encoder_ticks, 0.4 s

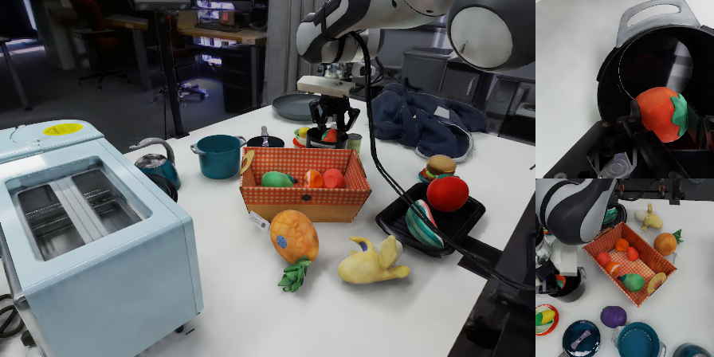R joints 0 58 -36 -68 34 116 45, 699 -293 73, -1 0 -100, 99 14 -1, 44. Camera 242 447 454, 59 -62 -52, -73 -69 0
2046,2707,1641,1276,2432,3369,2563,44

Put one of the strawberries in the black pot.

2042,2717,1647,1278,2437,3379,2560,4
